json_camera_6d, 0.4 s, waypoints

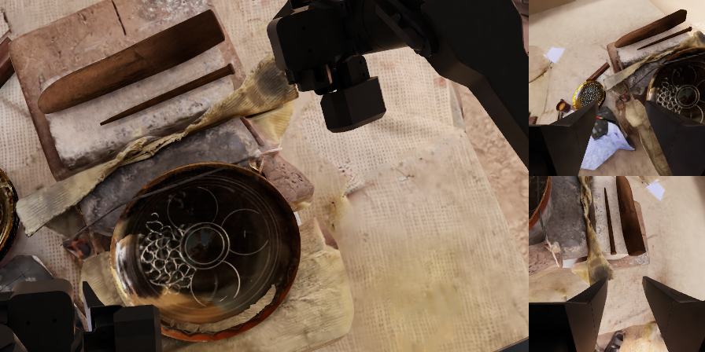R 26 -137 847, -56 0 83, -27 -95 -18, 40. L -195 111 775, -19 -52 83, 98 -7 18, 56. Camera 1193, 0 -29 -96
{"right": {"position": [0.026, -0.137, 0.847], "rotation": [-0.781, 0.325, -0.533, -0.270, -0.946, -0.181], "gripper": 0.040}, "left": {"position": [-0.195, 0.111, 0.775], "rotation": [0.039, -0.851, -0.523, 0.981, -0.066, 0.181], "gripper": 0.056}}

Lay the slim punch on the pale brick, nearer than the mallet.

{"done": true}
